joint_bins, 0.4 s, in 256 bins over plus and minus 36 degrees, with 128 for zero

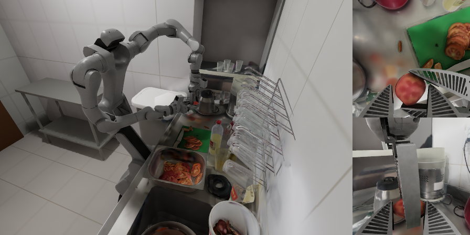R joints -79 -2 -46 -103 -5 -15 14, 390 333 213, 49 85 -17, 86 -51 -5, 60. L joints -68 69 155 -113 -130 60 29, 390 338 221, 5 -1 -100, -31 -95 0, 68. Camera 656 -802 878, -28 77 -56, 94 34 0

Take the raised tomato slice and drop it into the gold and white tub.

123 122 135 119 130 127 128 124 112 129 130 130 119 142 131 148
